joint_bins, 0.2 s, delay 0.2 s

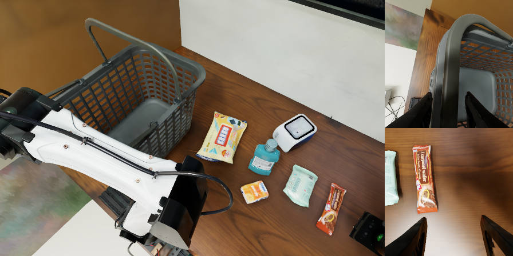R joints 12 78 52 -33 6 12, 329 -195 130, 51 -1 -86, -2 -100 0, 56. L joints 107 60 76 -71 25 -4, -6 496 309, 25 62 -74, 91 12 40, 36. Camera -38 61 727, 46 37 -80, 63 -78 0

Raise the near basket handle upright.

128 128 128 128 128 128 145 128 131 135 124 135 122 93
